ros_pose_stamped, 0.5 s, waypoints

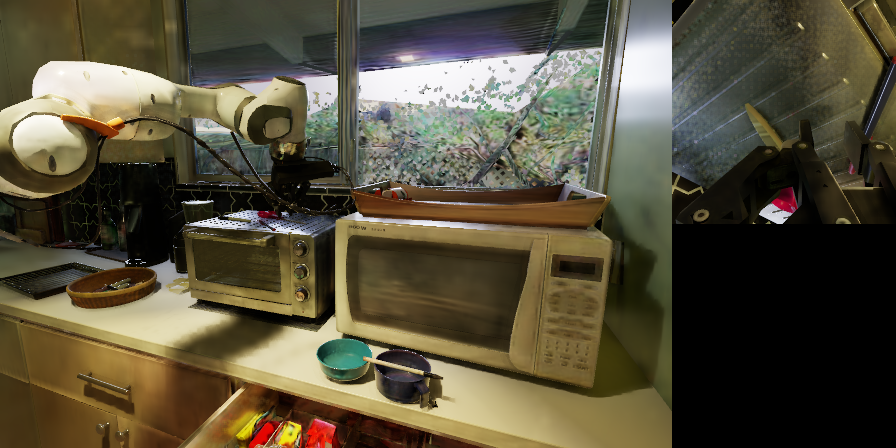R 795 -17 299, 30 30 -91, -83 55 -9, 30. Camera 33 -602 438, 86 48 -18, 48 -87 -1
pose: {position: {x: 0.7948, y: -0.0174, z: 0.2990}, orientation: {x: -0.469, y: 0.856, z: 0.063, w: 0.208}}
gripper: {position: 0.0296}

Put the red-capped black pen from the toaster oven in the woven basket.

pose: {position: {x: 0.7736, y: 0.0126, z: 0.2982}, orientation: {x: -0.465, y: 0.858, z: 0.103, w: 0.192}}
gripper: {position: 0.0301}
